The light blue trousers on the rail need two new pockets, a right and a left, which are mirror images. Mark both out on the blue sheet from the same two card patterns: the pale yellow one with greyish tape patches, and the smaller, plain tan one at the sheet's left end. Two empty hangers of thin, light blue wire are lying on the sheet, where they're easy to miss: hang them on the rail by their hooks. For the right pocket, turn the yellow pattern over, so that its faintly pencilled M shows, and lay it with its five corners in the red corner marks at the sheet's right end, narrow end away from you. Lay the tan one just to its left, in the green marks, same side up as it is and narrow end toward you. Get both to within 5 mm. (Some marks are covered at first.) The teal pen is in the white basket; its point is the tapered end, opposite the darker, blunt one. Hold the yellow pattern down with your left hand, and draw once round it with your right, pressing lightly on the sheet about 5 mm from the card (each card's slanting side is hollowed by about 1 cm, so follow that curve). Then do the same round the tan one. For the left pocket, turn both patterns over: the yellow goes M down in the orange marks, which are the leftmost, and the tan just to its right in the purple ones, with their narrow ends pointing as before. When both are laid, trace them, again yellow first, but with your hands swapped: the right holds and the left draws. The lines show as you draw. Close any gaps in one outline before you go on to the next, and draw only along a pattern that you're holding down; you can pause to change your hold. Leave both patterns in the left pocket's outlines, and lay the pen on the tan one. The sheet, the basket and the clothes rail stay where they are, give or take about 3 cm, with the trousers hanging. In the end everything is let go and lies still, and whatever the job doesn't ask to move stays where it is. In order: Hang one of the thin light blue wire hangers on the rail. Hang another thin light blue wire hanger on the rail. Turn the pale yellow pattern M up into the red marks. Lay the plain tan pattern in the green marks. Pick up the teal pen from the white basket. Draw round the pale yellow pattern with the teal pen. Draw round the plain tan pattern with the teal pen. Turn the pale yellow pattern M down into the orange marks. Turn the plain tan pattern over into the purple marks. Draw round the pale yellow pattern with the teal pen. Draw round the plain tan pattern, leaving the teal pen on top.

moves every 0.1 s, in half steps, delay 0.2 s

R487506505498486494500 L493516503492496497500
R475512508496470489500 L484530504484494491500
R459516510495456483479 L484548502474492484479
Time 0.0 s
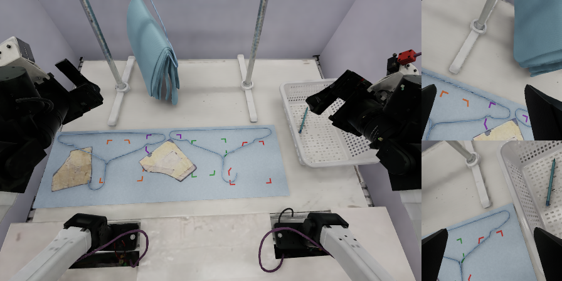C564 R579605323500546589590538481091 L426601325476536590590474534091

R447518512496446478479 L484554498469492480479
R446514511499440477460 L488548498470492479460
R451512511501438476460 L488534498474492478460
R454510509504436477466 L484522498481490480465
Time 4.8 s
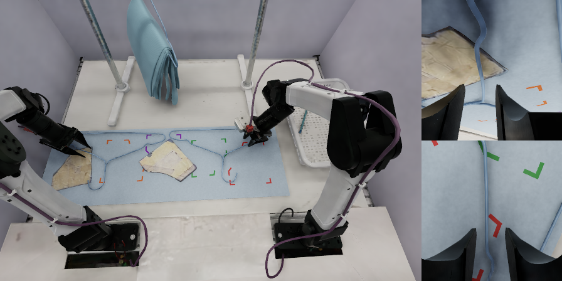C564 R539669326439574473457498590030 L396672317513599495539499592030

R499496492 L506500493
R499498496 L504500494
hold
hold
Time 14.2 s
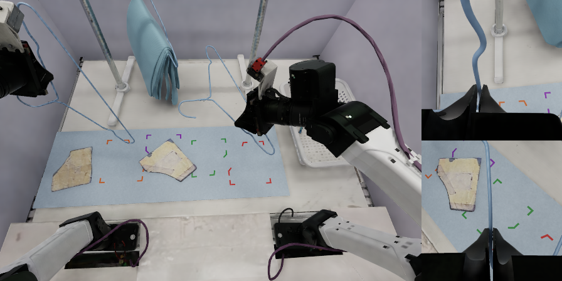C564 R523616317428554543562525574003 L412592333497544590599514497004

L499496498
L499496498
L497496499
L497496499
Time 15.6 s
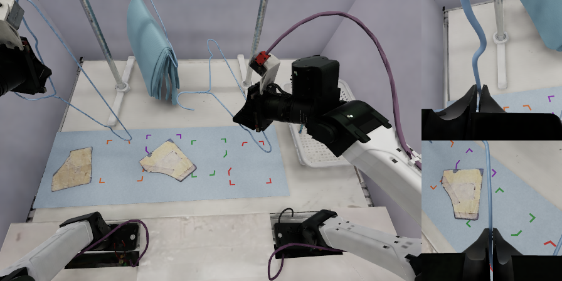C564 R521612319426549547564529571003 L415588333498537593598521493004

R465506527491524532497 L547472511531538546497
R466502522489524532497 L549474511532538548497
R467496520490524534497 L551476510532538548497
R469492514491524536497 L552478507533536550497
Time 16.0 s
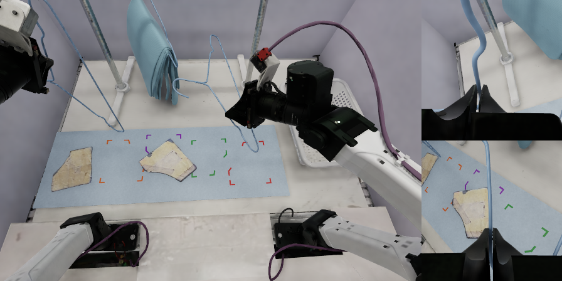C564 R516611322425540552566540564003 L421581333508524597590540483004

R471488509491524536497 L554482507533536550497
R474482506491522538497 L556486506534536549497
R477470503492522540497 L556490506534536549497
R480462499493522542497 L560494504535534551497
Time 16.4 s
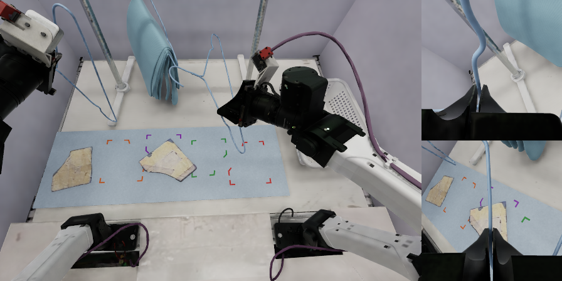C564 R511610323424532557564552556003 L428578334519513597577560477004

R483456496494522543497 L562496504535534551497
R485452495496522545497 L563498501535534551497
R490452496496522545497 L562500499535532551497
R491454499496522545497 L563504497537532550497
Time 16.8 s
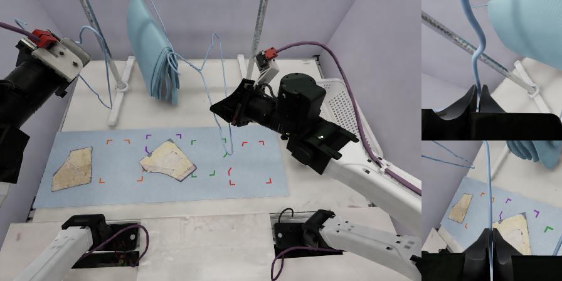C564 R507605322425522562559565549003 L436577335532505595559577476004

R494456500494522545497 L567508495537532550497
R496456501495522547497 L566512493539532549497
R500460504495520547497 L565512491541532548497
R502460506495520547497 L567514489541532548497
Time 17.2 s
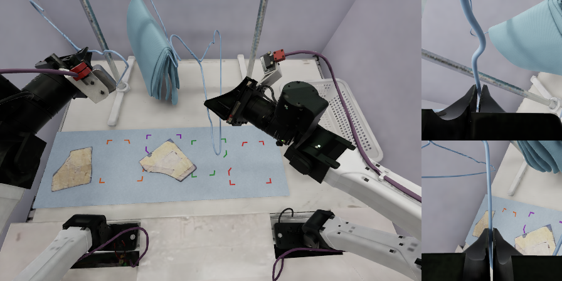C564 R505599321426511567551575543003 L444578335544500590541589480004

R505462507495520547497 L568516486542532546497
R506464509497522546497 L571516483542532546497
R508472510495520547497 L570520481544530545497
R510478513495522547497 L569524479544530545497
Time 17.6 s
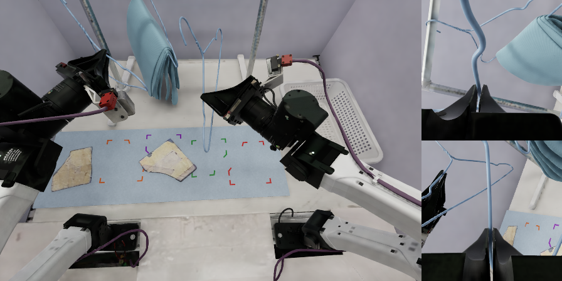C564 R503593321431498572537585537003 L454579334558496581518598493004

R508496514494518539497 L562534482534528538497
R503514512492514529497 L552542484525524531497
R500528511493510520497 L544544487518520523497
R501530508494508513497 L532540489513514516497
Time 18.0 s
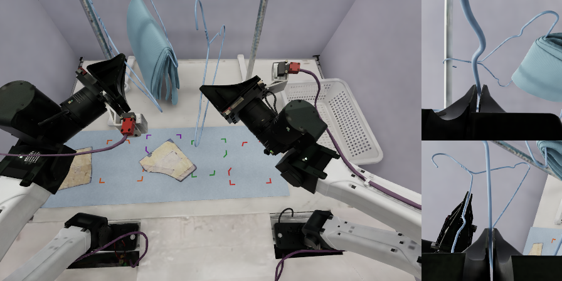C564 R503587321437487577523591534003 L462581332568493573502600507004

R502526506494508513497 L530534488513512516497
R504522505494508513497 L525528488513512516497
R504522505494508513497 L527526487515512516497
R505524507494508513497 L525530488513512516497
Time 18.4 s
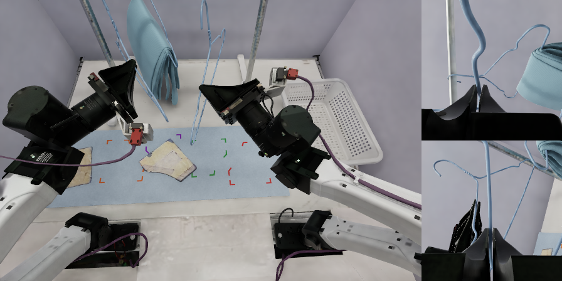C564 R503588322441483579516593532003 L467584330574494567494599515004

R503526507494508511497 L525534488512512515497
R503528507494506511497 L525534488512512515497
R504526505495506509497 L522532489510512513497
R504528505496504506497 L518528491506510510497
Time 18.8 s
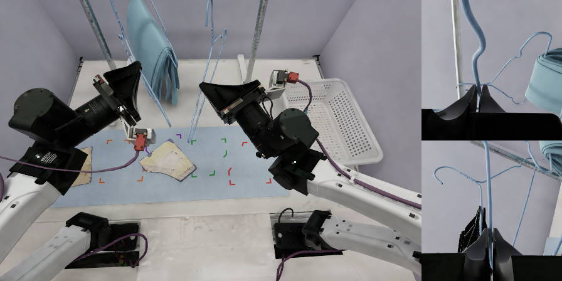C564 R503587323444480581511594531003 L470584329576494564490597522004

R503530503495504504497 L512526491504506509497
R501530502 L510526492502506506497
R501534502 L508526493500504506497
R499532503 L506526493500504504497
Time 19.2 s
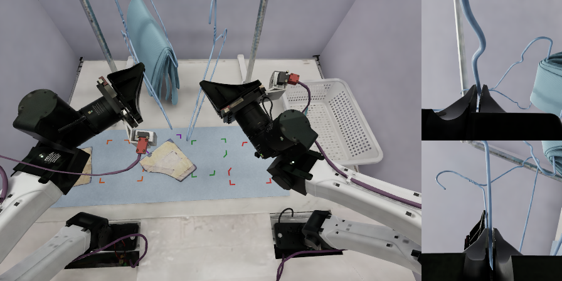C564 R503586323446478582508595531003 L471585329578494562488596526004

R501518502 L507524495
L505514496
R502494499 L503504497
R501496497
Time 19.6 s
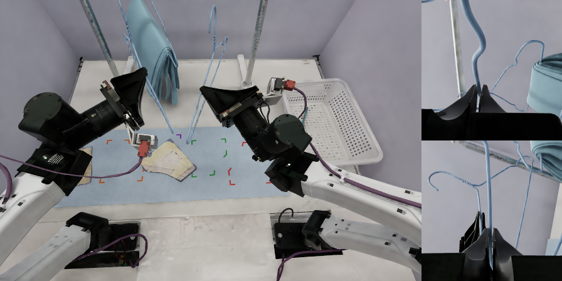C564 R503591324447481583509596528003 L472588328579496561486596525004

hold
hold
hold
hold
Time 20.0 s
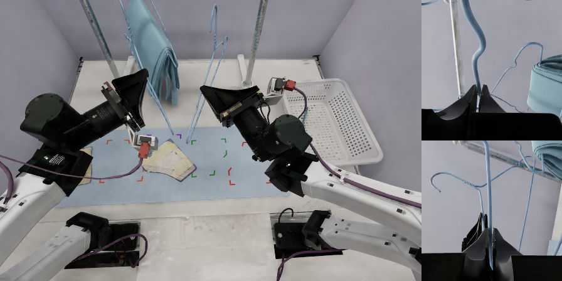C564 R503590324447480583509596528003 L472588328580495560486595526004

hold
R505500513499498498497 L491490514506502498497
R511502528499496496497 L484480530512502497497
R519502548 L474486553509502496497
R524502561 L464490568505500496497
R519500574496494500497 L461486576500502496497
R513490577496490501497 L459470576502504495497
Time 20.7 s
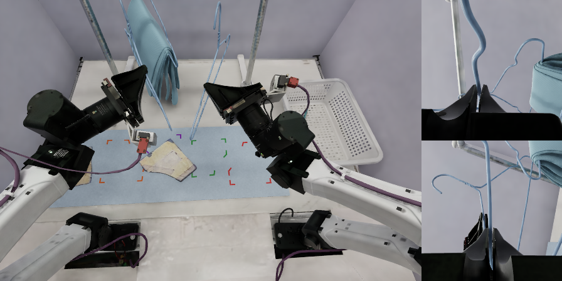C564 R506591327448481583509596528003 L470590332580494560486595528004

R504478559497490503497 L469460557504504494497
R506478560497490503497 L467468558502504493497
R508484564494490502497 L465476563498502494497
R509486565496492501497 L465478563496502495497
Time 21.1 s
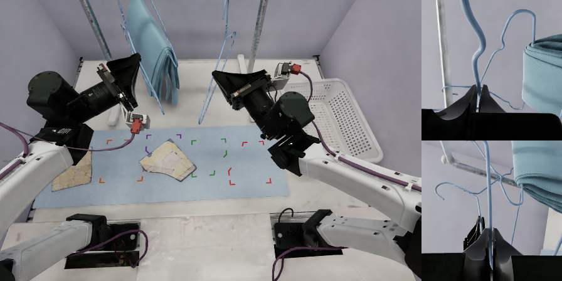C564 R510593338448484584510596524003 L465591343580495560487596526004

R514492574492496501497 L456482573491498495497
R512490575492494501497 L456484573491500493497
R511486567493494503497 L461484565491500493497
R516484573493496503497 L456492573486498493497
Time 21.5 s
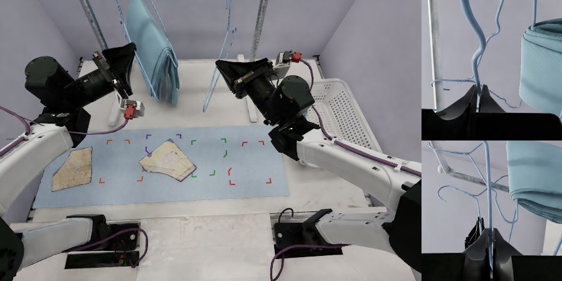C564 R512594348447486584509597521003 L460590353580495559488596524004

R519486574490496502497 L456494573484500491497
R516484567492496501497 L460490567484500491497
R521484575490498502497 L454496574482498492497
R522488577488496503497 L452500575477498492497
